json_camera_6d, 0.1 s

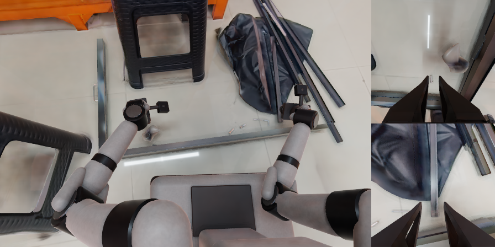R 442 -63 934, -1 -21 98, 100 6 3, 40. L -176 -19 872, -6 30 95, 21 94 -28, 19. Camera 929, 5 -30 -95
{"right": {"position": [0.442, -0.063, 0.934], "rotation": [0.067, -0.975, -0.211, 0.998, 0.062, 0.028], "gripper": 0.040}, "left": {"position": [-0.176, -0.019, 0.872], "rotation": [0.977, -0.183, 0.113, 0.208, 0.938, -0.278], "gripper": 0.019}}

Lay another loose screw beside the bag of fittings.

{"right": {"position": [0.443, -0.065, 0.932], "rotation": [0.067, -0.975, -0.214, 0.998, 0.063, 0.027], "gripper": 0.040}, "left": {"position": [-0.105, -0.014, 0.873], "rotation": [0.979, -0.178, 0.102, 0.201, 0.936, -0.288], "gripper": 0.020}}
